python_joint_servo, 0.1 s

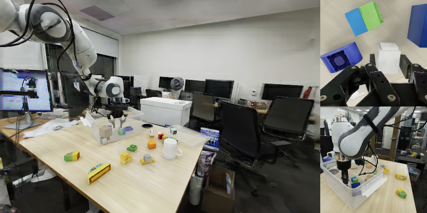R joints 3 43 9 -96 -9 140 -28, 663 136 37, 1 0 -100, -72 69 -1, 43. Camera 139 -595 403, 79 56 -23, 59 -81 6
arm.servo_j([0.058, 0.758, 0.165, -1.683, -0.164, 2.448, -0.485])
arm.gripper.move(0.043)

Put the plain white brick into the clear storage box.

arm.servo_j([0.039, 0.629, 0.188, -1.707, -0.135, 2.335, -0.502])
